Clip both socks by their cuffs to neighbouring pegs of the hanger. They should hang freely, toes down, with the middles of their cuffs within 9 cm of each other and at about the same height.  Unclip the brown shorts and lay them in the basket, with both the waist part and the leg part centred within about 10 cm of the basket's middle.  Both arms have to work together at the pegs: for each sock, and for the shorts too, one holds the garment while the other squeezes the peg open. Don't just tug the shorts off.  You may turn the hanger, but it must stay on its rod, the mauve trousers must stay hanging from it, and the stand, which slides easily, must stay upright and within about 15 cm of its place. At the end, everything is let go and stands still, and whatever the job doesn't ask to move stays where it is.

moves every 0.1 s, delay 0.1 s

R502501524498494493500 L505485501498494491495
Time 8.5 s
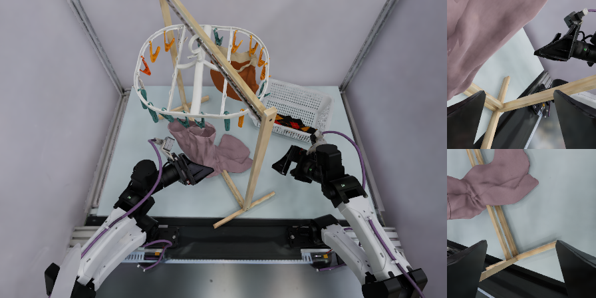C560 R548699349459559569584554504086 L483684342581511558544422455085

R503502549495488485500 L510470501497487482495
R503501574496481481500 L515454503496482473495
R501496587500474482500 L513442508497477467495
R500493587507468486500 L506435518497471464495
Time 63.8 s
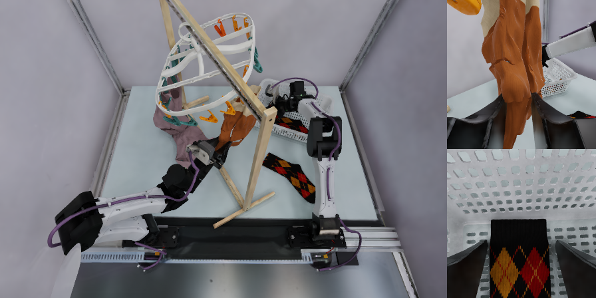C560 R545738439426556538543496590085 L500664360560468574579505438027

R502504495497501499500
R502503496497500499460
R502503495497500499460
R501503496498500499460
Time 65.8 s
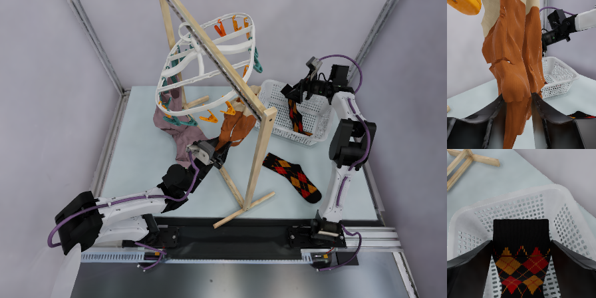C560 R566695440421523556559511580072 L500664360560468574579505438027

R507390517532501519490 L515534517
R512379507533501519490 L531531531500502500490
R517378496533500518490 L541522541499504500490
R523381481531500516490 L546501546500506498490
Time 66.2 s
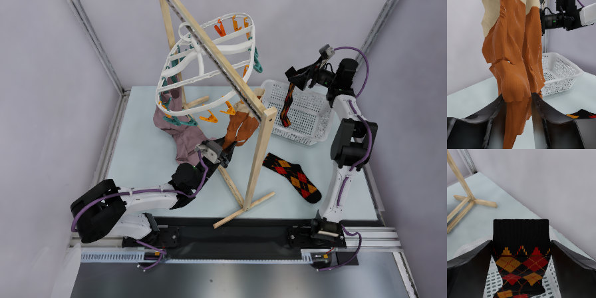C560 R568677447423498564563512577072 L506674366561473574579508439027

R528385470529501513490 L547471546504507491490
R531391457527502509490 L549473546504508492490
R534394446526504506490 L549492547501508496490
R535398435525508503490 L550506548499507500490
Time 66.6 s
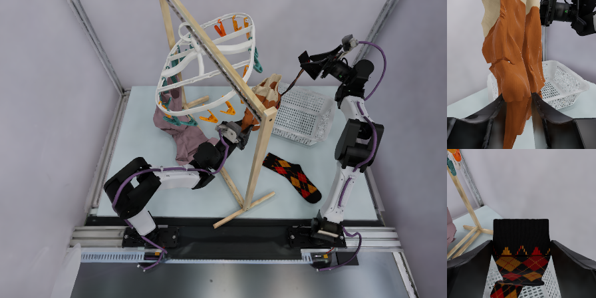C560 R577658444427478565564514576072 L521669382562468571576506436027

R535401428525510501490 L550513549498507502490
R533413423523512498490 L551514549496507504490
R532424422521514497490 L551514549495508506490
R529441421518516495490 L551517550493510509490
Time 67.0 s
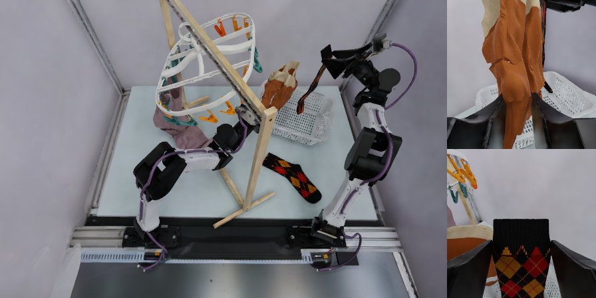C560 R589641427436468570571511570072 L537668398566466567573507432027

R527452421516517495490 L550522551492511511490
R522464420514519493490 L546539551488514517490
R518472420513519493490 L541555551485517521490
R513483421512520491490 L533572543483518528490
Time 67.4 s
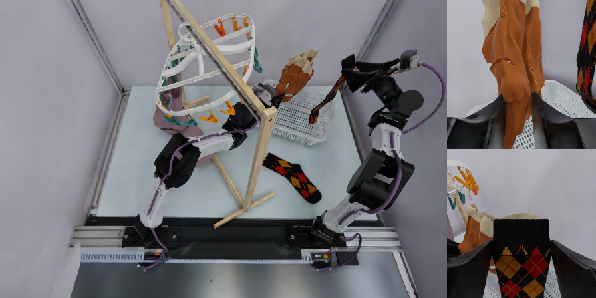C560 R598636406449466579581511557072 L552667415574470561566511426027

R509491424512521490490 L526581535484518531490
R505488448511515490490 L520581519488516535490
R501482471511509490490 L518575506494514537490
R501477490510505490490 L515566495501512537490
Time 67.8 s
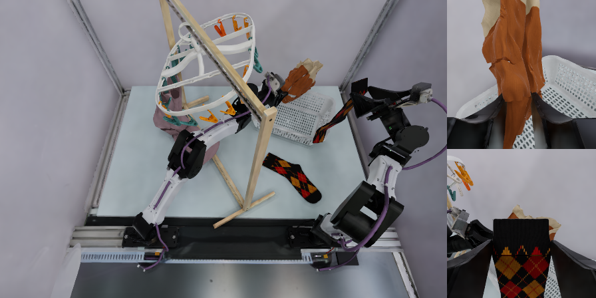C560 R602638385463466586590509542072 L559682427586494551551518416027

R502482497509503492490 L511557491507510536490
R502482497508503492490 L508552488511509534490
R502482496508503492490 L508549486514509533490
R501482496508503493490 L509547484516510532490
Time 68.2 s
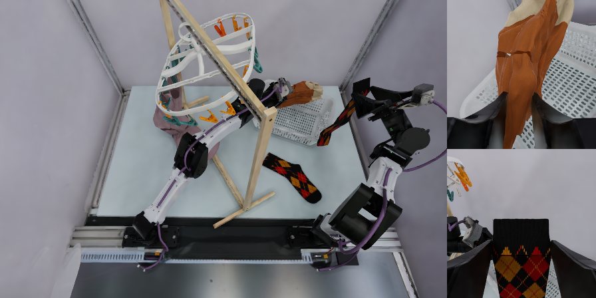C560 R602637384464465586591507541072 L561691428588515545537539415027

R500483497507502494490 L507545485518510530490
R499485497506501495490 L504542487520510529490
R499489498504500497490 L501540489522510527490
R499495499 L499539491523510526490
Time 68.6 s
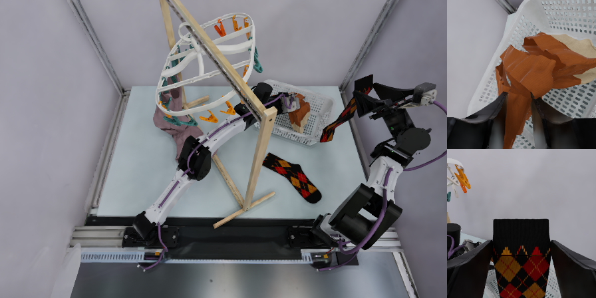C560 R602634384463462585592500540072 L564698424587528540515561422027

L498540490524510525490
R501502501 L498526491518507519490
R501503501 L499508493512504511490
R501502501 L499491496507501505490
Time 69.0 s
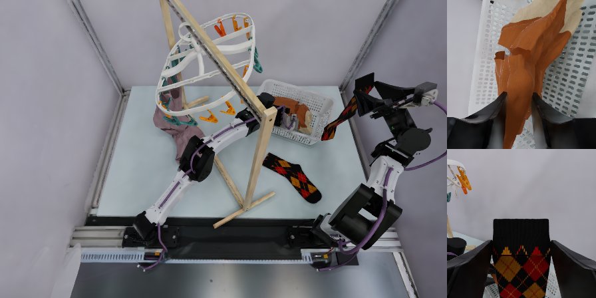C560 R602632383463461584592497540072 L564711421584540537493575435027

R501502501 L497490497504500503490
R500502501 L497491497502499502490
L497490497
L498491497
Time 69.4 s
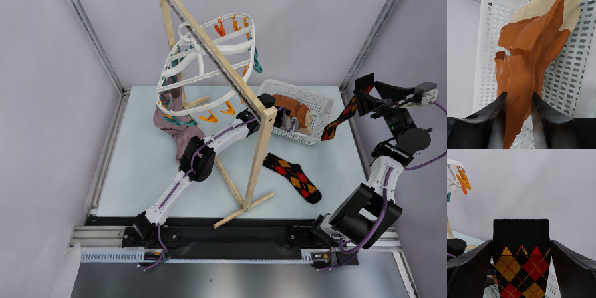C560 R602633384463461584592498540072 L564711421584540537490578438027

L499490497
L500493498
L500498498
L501503498
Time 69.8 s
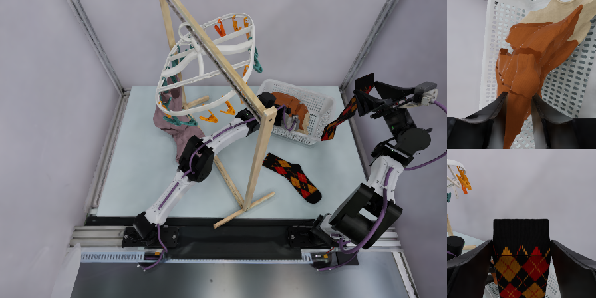C560 R602633384463461584592498540072 L563708421583540539491579439027

L501505498
L501505498
L501504499
L501504499
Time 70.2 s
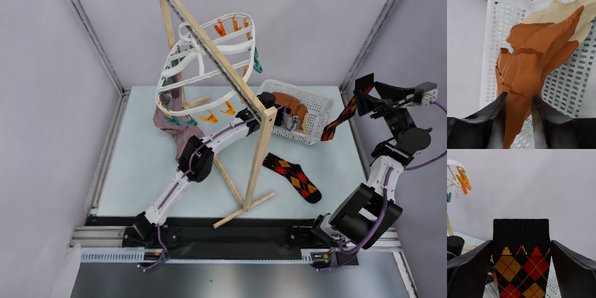C560 R602633384463461584592499540072 L563708421583540539491579439027

L501503499
L501503499
L501503500
L501503500
L501502500500501500514
L501501501500501500513
L501500502500501500534
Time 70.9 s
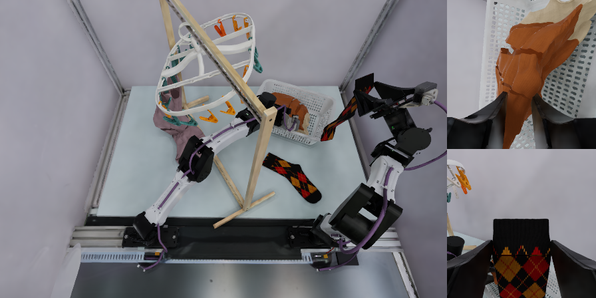C560 R602633384463461584592499540072 L563708421583540539491578439033

L501499502500501500524
L501497503500501500539
L502498504500501499524
L502501504500501500518
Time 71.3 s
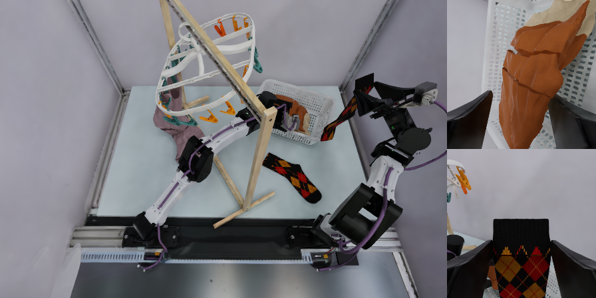C560 R602633384463461584592499540072 L563706421583540539491578439075

L501506504
L501512504
L501517504
L489513499
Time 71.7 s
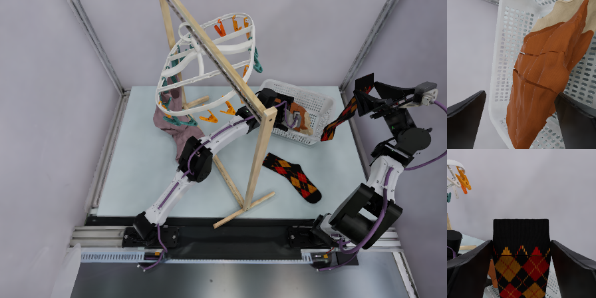C560 R602633384463461584592499540072 L563702421583539539492579440085

L478507493
L464497482499494502500
L456476474501486501500
L452472466500473499500
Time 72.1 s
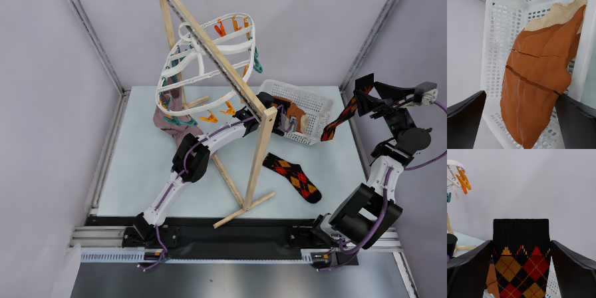C560 R602633384463461584592499540072 L557705415582543539489577438084

L453471461500461497500
L455467455499458490500
L452463454498457484500
L442460460497458478500
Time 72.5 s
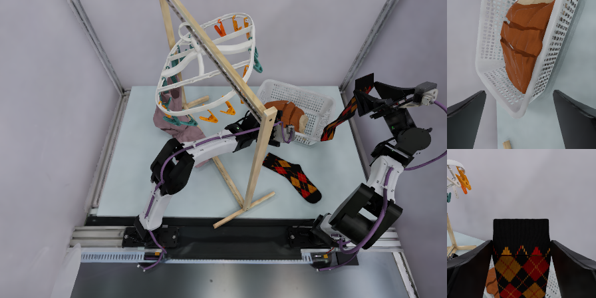C560 R602633384463461584592499540072 L544699398567547557503575434084

L435457466496459474500
L433457468497462472495
L435459465497465470495
L440462460499470471495
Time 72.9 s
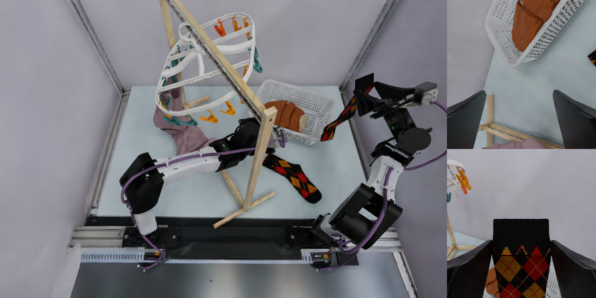C560 R602633384463461584592499540072 L525687383553538576538569439082

L441465459500473472495
L440465461502477475495
L439465462504479478495
L439464463509484489495
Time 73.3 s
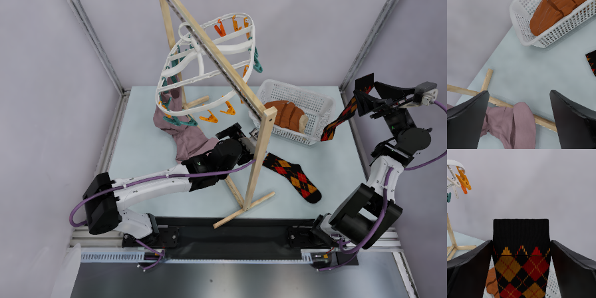C560 R602633384463461584592499540072 L508673367546524586565556449076

L439465464512487500495
L440465469517490518495
L440465474521492533495
L441466485523491544495
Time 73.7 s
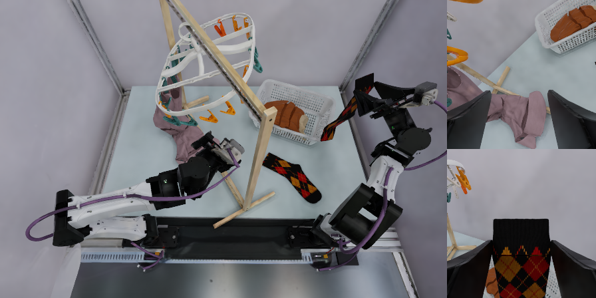C560 R602633384463461584592499540072 L491656353543507590573556461070

L442467492524490551495
L439469504519485543495
L438469510514481534495
L448475512509482522495
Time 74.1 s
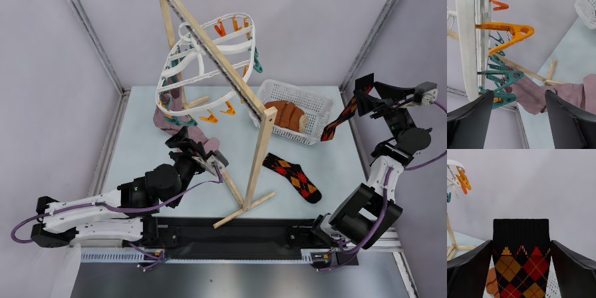C560 R602633384463461584592499540072 L473642349536499593552583480064

L457478512506483514495
L478489508502488510495
L491497506500492508495
L498500505500495507495
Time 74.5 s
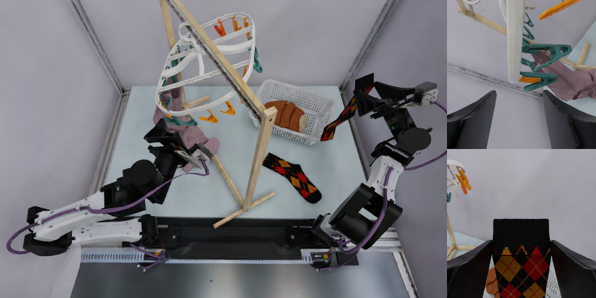C560 R602633384463461584592499540072 L460635351525495597546588493057

L500501505500496506495
L500501505499496505495
L501501505499496504495
L501501504499497503495
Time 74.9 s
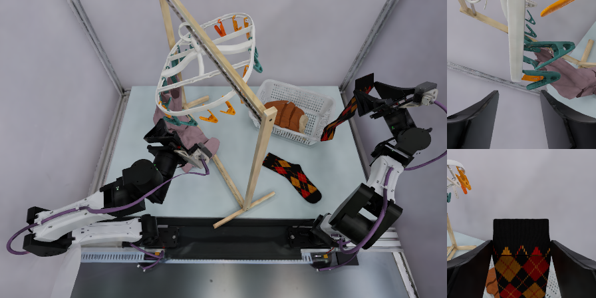C560 R602633384463461584592499540072 L460635351523495597544590494051

L502501503499498503500
hold
hold
hold
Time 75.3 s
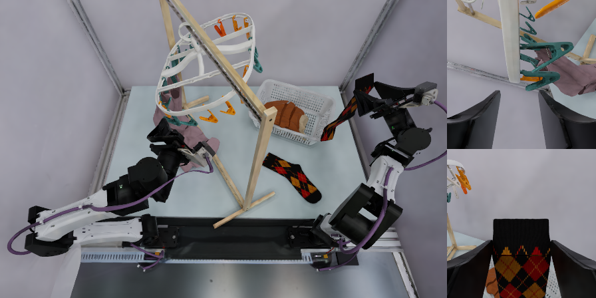C560 R602633384463461584592499540072 L460636352522497598541591494048

hold
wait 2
L500498507
L500496515501499499500
L503496523
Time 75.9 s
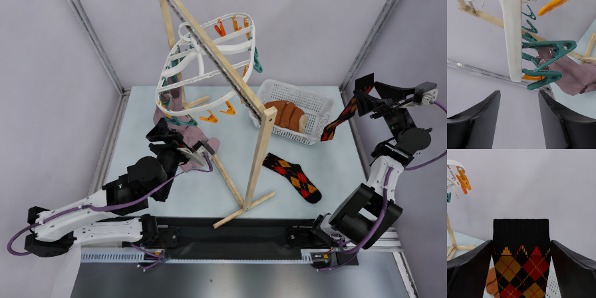C560 R602633384463461584592499540072 L459635353519497598541591495048

L512497527501503500500
L518497526501506499500
L519495523501508497500
L517494513502508496495
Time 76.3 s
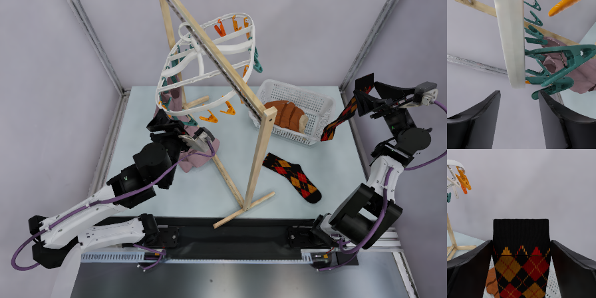C560 R602633384463461584592499540072 L458636361514499599538592496048

L513492505503507494495
L511492500503506494495
L508492499503505494495
L507492499502505494495
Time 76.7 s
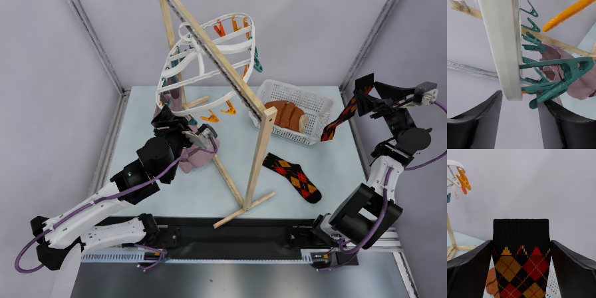C560 R602633384463461584592499540072 L460636364516500599537593494042

L507493499502504494495
L506493499502504495495
L504494499502502496495
L501496499501501497495
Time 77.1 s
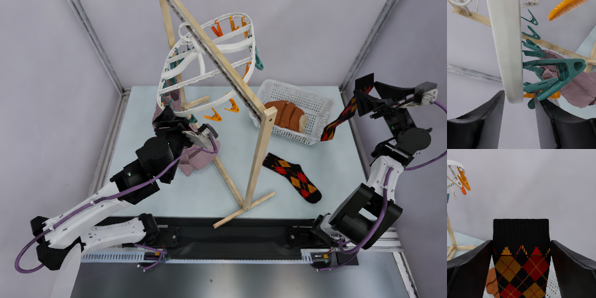C560 R602633384463461584592499540072 L461635364519498598540592494036

L500498499501500498495
L499499500500500499495
L500500500500500500495
L500502500500500501495
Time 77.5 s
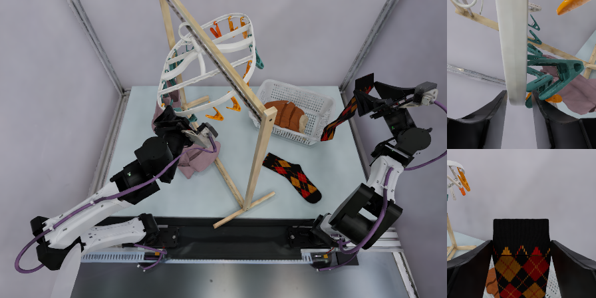C560 R602633384463461584592499540072 L462634364520496598542591495030

L500501500500500501495
L499501500500500501495
L500502500499500501495
L500502500499500501495
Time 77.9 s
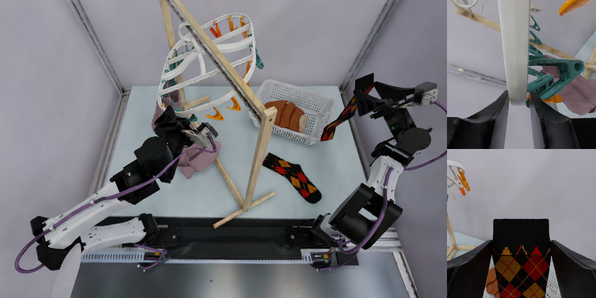C560 R602633384463461584592499540072 L462634364520496598542590495024

L500503500499500501495
L500502500499500501495
L500502500499500501495
L500502500499500501495
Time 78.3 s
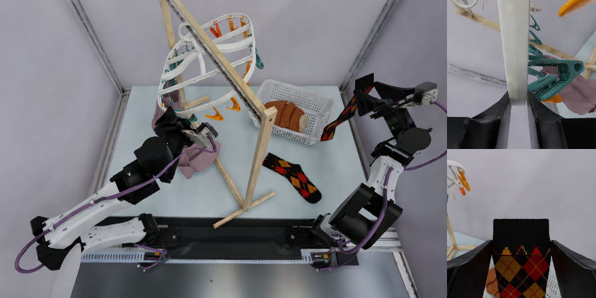C560 R602633384463461584592499540072 L462634364520496598542590495018

L499502500499500501495
L499502500500500501495
L500502500500500501508
L493502505499502501500
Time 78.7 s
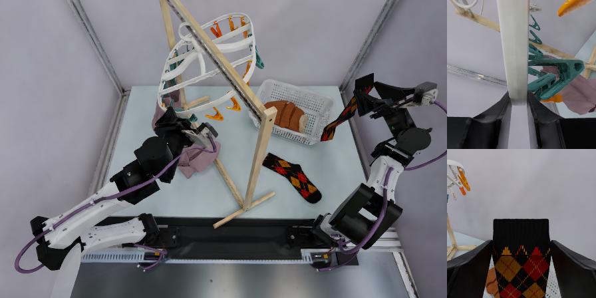C560 R602633384463461584592499540072 L462634364520496598542591495017

L485503509498504501500
L478503512497507502500
L476502511497510501500
L480501509497513501500
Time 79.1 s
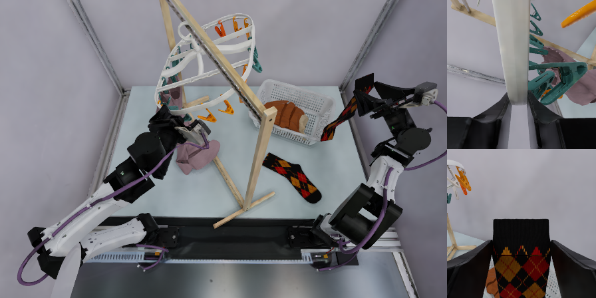C560 R602633384463461584592499540072 L456635367521499598541591492017

L485501508497515500500
L487500508497515500500
L488500507497514500500
L488501508496514500500
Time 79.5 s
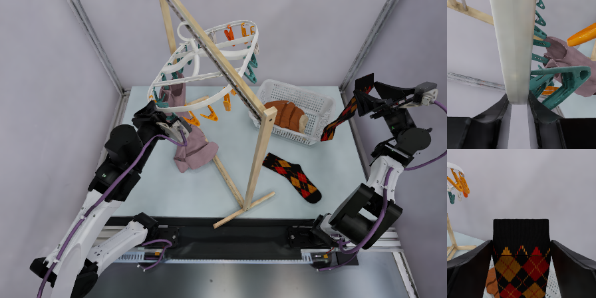C560 R602633384463461584592499540072 L447635370530501595540591486018

L488501508496514501500
L487502511496514501500
L486504513496514501500
L486505516496515502500
